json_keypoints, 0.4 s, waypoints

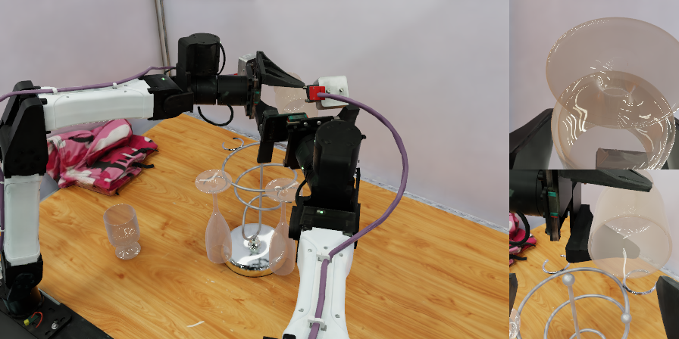R 355 -84 384, 68 72 15, 73 -68 -6, 93. L 456 -34 368, 63 -77 -9, 7 -6 100, 68. Camera -237 -397 820, 66 43 -62, 55 -84 0
{"right": {"points": [273.9, -170.7, 365.9, 313.9, -46.1, 387.7, 396.6, -122.5, 381.0]}, "left": {"points": [381.0, 59.2, 378.4, 459.4, -36.0, 411.8, 453.3, -31.2, 324.2]}}

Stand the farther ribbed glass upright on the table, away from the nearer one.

{"right": {"points": [282.5, -178.2, 364.5, 333.7, -59.5, 394.5, 407.7, -145.2, 393.7]}, "left": {"points": [379.2, 59.1, 394.4, 457.8, -32.2, 428.2, 456.3, -32.1, 357.0]}}
